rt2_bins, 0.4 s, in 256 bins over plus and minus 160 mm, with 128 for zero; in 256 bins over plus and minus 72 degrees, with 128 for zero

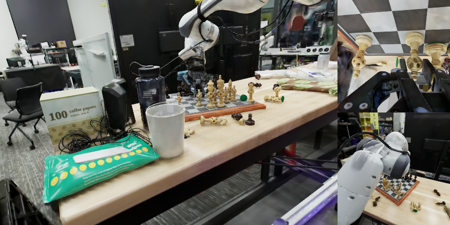R 544 76 72, -62 42 -66, -49 -87 -10, 29. Camera -70 576 275, 82 -47 -33, -52 -85 -8

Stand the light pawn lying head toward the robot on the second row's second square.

0 133 122 141 128 128 128 152
